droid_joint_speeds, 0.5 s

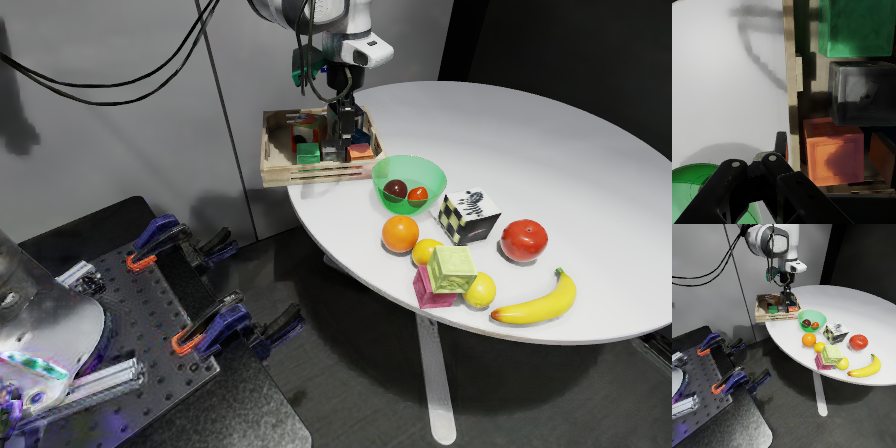R joints 35 36 -26 -112 25 142 31, 608 94 107, 0 0 -100, 62 79 0, 64. Camera 155 -388 493, 47 53 -71, 75 -66 0

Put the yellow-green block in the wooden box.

[-0.14, -0.11, -0.02, -0.17, 0.02, 0.16, -0.21, 0.28]
